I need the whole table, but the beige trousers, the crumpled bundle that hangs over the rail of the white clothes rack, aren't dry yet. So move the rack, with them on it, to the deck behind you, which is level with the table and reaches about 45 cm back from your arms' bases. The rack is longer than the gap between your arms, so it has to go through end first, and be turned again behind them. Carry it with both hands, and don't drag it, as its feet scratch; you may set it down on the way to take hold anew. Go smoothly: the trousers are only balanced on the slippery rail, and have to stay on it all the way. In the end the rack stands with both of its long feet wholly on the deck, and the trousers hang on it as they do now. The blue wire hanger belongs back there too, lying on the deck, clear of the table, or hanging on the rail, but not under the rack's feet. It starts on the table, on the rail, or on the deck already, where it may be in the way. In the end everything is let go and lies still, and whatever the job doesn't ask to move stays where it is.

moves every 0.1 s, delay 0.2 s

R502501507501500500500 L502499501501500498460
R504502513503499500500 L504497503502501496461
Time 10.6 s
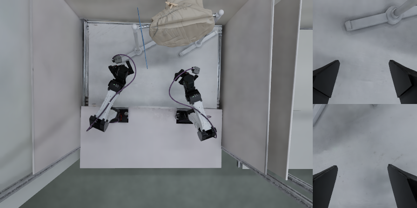C592 R554796295495566575589536474088 L449795310489567574596489525088

R508504527507497499500 L509494506504502490472
R511504539511494499500 L514491508506502485500
R507504534511494499500 L513490509506502485500
R507502537513491498500 L513485511509501482500
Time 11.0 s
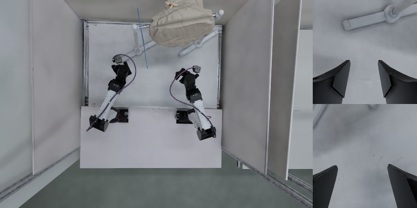C592 R557797299495565576589537474088 L451796310492567574596486523049

R507499539517488498500 L514481512511501478500
R510498544520486498500 L515479512512501474500
R514500545521485497500 L517477513513501472500
R511496543522483496500 L518475514513501471500
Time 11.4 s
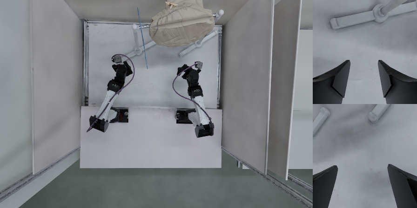C592 R561800308492559581591538481088 L454796311503566575593471521049

R509491542524481496500 L519475514514502471500
R510489541524481495500 L519474514514502470500
R511490539524481494500 L519472513514502470500
R512490537524481494500 L519470513514502470500
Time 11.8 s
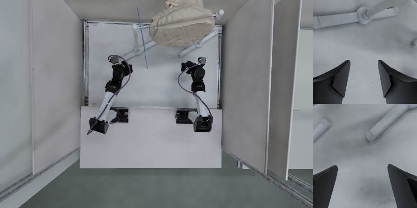C592 R569803320485548587593537495088 L458794313517559579584449520049

R512490535524480493500 L519468513515502470500
R514489534524480493500 L518467513515501470500
R515487534525480493500 L517466512515501469500
R517482535526481492500 L517464512515502469500
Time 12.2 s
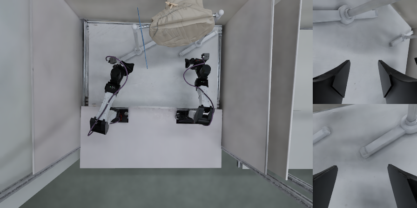C592 R576806330475536590593534513088 L462793315530549582568429518049

R519477537528481491500 L517464512515502469500
R522476536528481490500 L517464512515502470500
R525478536527481490500 L518467512514502470500
R527482533525483490500 L517469511513502471500
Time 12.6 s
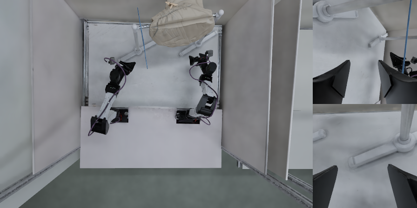C592 R583809338465526590592528527088 L466790316540536584550414514049

R526485529522484490500 L517468509512503473500
R520486523519487491500 L516467506512503477500
R516487518516489492500 L514468505511503481500
R513488514513491493500 L513471502510503485500
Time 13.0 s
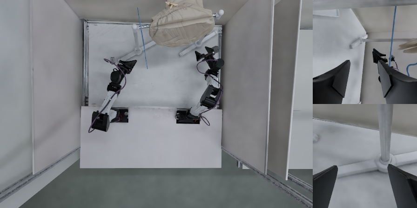C592 R595809349454510588589515544088 L470787320546520587524403509049

R513491512511493494500 L511476502509503488500
R511493510509494494500 L509480501507503491500
R510494508507496495500 L507483500506502492500
R509495507506497496500 L506485500506502494500
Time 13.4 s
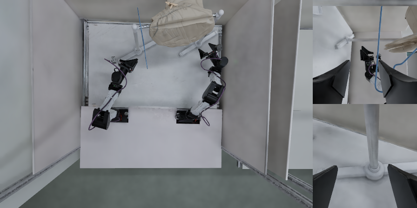C592 R601808354449505586586507551088 L473783321549510587511401505049

R507495507506497496500 L506486500506502494500
R507496507505497497500 L505488500505502495500
R508497507505497497500 L505489500505502495500
R508497506505498497500 L505489499505502496500
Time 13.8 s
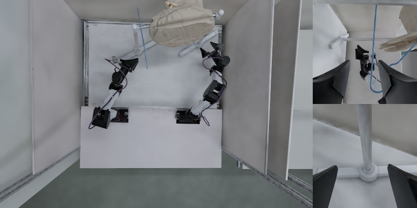C592 R603807356447503585585503553088 L475781321550506587506400503049

R505496505505498497500 L504489499505502496500
R502496503504499497500 L503491499504501497500
R500495502503499497500 L502491499504501498500
R500495502503499498500 L502492499504501499500
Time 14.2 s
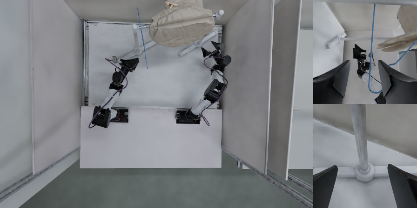C592 R606808357447502584585502553088 L475780321550504586503400503049

R501495502503499498500 L502492499504501499500
R500495502503499498500 L502493499504501499500
R500495502503499498500 L502495499503501499500
R500497502 L501498499
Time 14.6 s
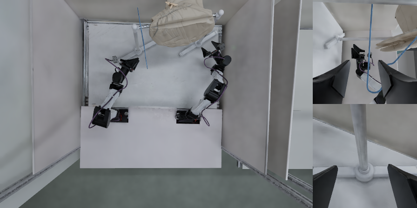C592 R606808357446502584584501554088 L476779321550502586502400501049

hold
hold
hold
hold
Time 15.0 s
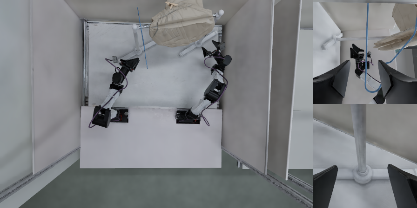C592 R606806357446501584584498554088 L476778321551499586501400499049

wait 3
L503500502
L506498504500500501500
L515495507501500503500
L520491510502500504500
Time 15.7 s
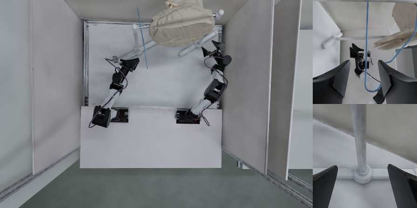C592 R606807357446501584584498554088 L476778321551500586501400499049

L518486512503499504500
L515483514504498503500
L511485513504496503500
L510489512503496503500
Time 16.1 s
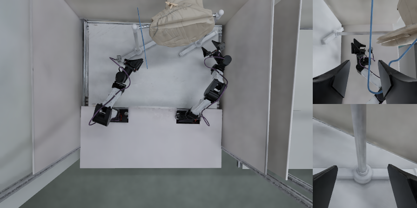C592 R606807357446501584584498554088 L483779321556502583503400500049

L508490511503496503500
L507488511504496503500
L504487511504496502500
L505487511504496502500
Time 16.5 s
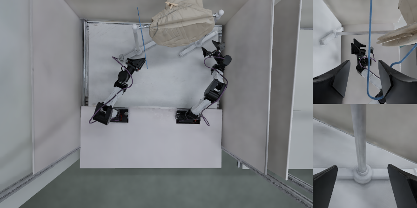C592 R606807357446501584584498554088 L487779322555502583504400500049

L506486510504497502500
L506485510504497502500
L503484510504497501500
L500485509504497501500
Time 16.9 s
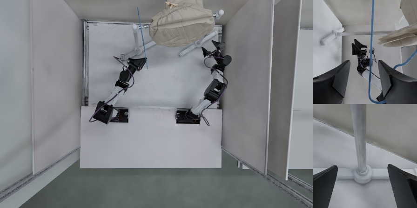C592 R606807357446501584584498554088 L489780322555503583505400500049

L499487509504497501500
L499487508504497501500
L499486508504497501460
L499486507504497501460
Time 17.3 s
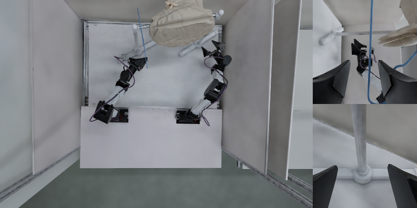C592 R606807357446501584584498554088 L490780323555502583505400500049

L499491504502498501463
L499498502500499501490
hold
hold
